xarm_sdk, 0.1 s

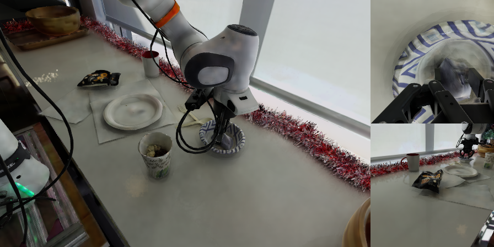R 532 -294 22, 0 0 -100, 90 43 0, 43. Camera 132 -534 494, 52 53 -68, 73 -68 3
arm.set_servo_cartesian([531.6, -293.7, 21.9, 179.8, -0.1, 115.6])
arm.set_gripper_position(414)

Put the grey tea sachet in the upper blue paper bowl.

arm.set_servo_cartesian([530.9, -293.1, 29.7, 180.0, -0.5, 115.6])
arm.set_gripper_position(796)
